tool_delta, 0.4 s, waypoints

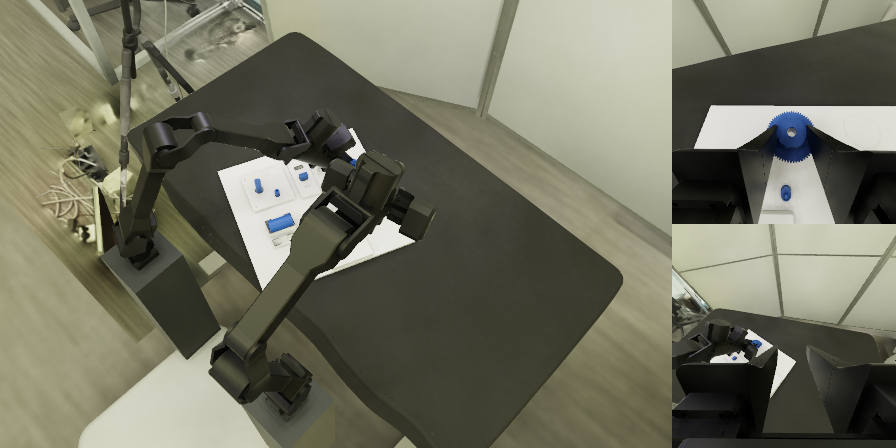R 95 789 540, 40 55 73, 86 5 -50, 33. L 40 1101 821, 66 70 27, 38 -1 -92, 29. Camera 1178, 0 86 51, 100 0 0

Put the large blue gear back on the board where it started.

R500500500500500500501 L487632543481500518472
